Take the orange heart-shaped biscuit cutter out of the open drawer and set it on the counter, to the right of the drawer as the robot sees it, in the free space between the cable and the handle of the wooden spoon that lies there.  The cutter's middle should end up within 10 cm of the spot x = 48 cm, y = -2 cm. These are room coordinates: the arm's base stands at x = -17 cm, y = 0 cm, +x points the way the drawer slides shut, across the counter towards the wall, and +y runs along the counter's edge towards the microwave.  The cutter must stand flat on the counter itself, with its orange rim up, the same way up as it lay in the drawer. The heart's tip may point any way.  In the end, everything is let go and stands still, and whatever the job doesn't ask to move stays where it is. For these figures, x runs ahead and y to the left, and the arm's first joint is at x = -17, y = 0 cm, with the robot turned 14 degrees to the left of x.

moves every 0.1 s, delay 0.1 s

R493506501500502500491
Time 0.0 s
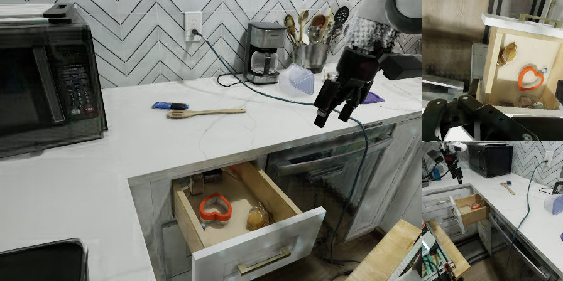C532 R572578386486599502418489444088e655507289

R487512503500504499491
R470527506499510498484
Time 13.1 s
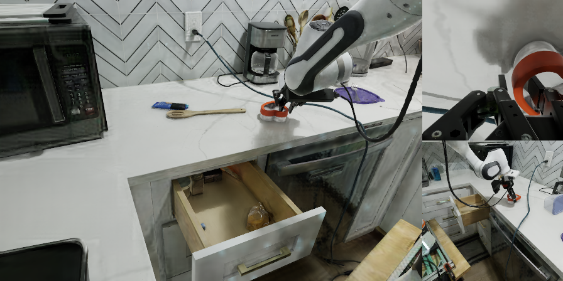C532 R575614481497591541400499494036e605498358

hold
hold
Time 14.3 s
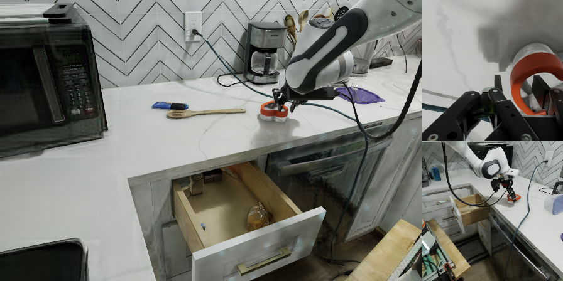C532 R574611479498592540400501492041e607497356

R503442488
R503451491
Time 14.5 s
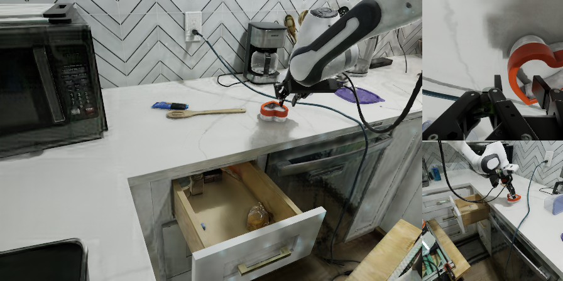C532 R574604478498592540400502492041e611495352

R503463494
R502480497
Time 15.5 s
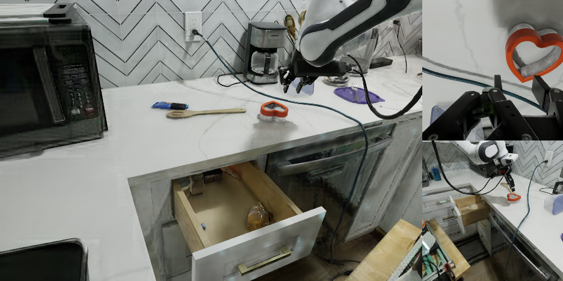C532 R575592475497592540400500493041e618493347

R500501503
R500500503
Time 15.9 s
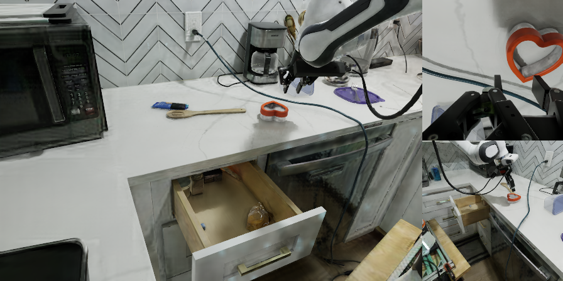C532 R575593476498592540400500494041e618493347

hold
hold
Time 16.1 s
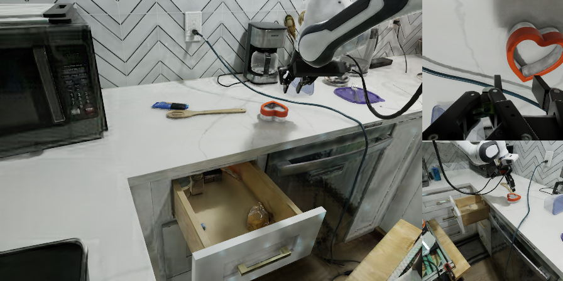C532 R575593476498592540400500494041e617493347

hold
hold
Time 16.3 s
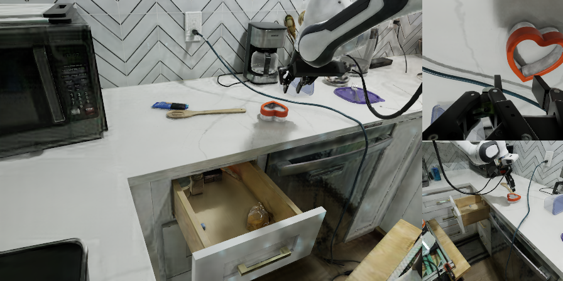C532 R575593476498592540400500494041e617493347

hold
hold
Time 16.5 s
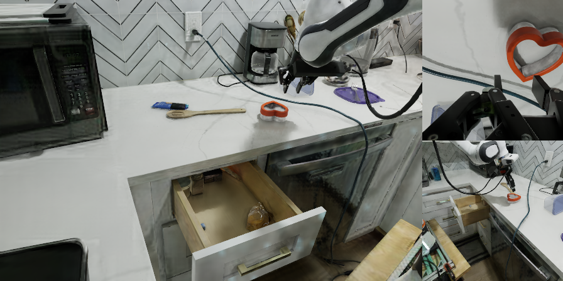C532 R575593476498592540400500494041e617493347

hold
hold
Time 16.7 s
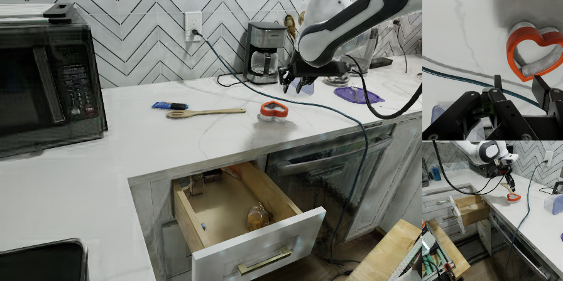C532 R575593476498592540400500494041e617493347

hold
hold
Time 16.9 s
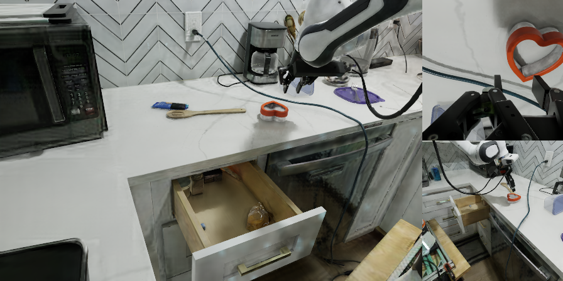C532 R575593476498592540400500494041e617493347

hold
hold
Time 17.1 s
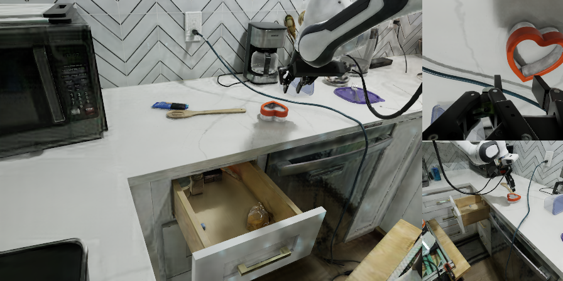C532 R575593476498592540400500494041e617493347

done
